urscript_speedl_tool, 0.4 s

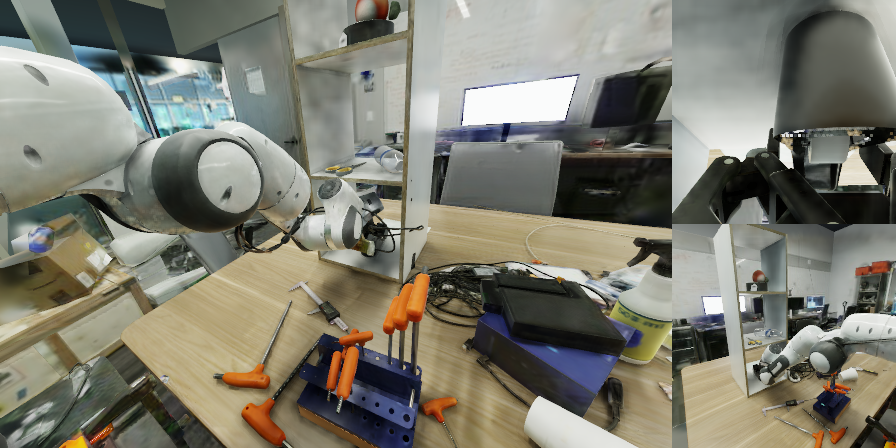R 107 415 765, 40 73 55, -81 -1 59, 59. Camera 479, -4 42 91, 100 8 0

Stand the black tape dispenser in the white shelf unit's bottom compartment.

speedl(in_tool([-0.006, -0.002, -0.004, 0.00, 0.00, 0.00]), a=5)
rq_move(6)
